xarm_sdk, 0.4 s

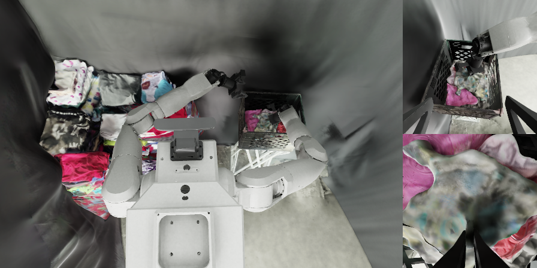R 610 -556 168, 23 10 -97, 38 -92 -1, 9. L 617 -307 520, -1 -86 -50, -100 1 0, 89. Camera -185 -30 1525, 47 -2 -88, -4 -100 0
right.set_servo_cartesian([609.7, -555.9, 168.4, -179.4, -14.4, 22.4])
right.set_gripper_position(87)
left.set_servo_cartesian([617.2, -306.9, 520.1, -179.5, -59.8, -91.0])
left.set_gripper_position(844)

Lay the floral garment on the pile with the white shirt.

right.set_servo_cartesian([611.9, -557.9, 258.8, -179.3, -15.6, 22.3])
right.set_gripper_position(0)
left.set_servo_cartesian([617.4, -306.8, 520.1, -179.5, -59.8, -91.0])
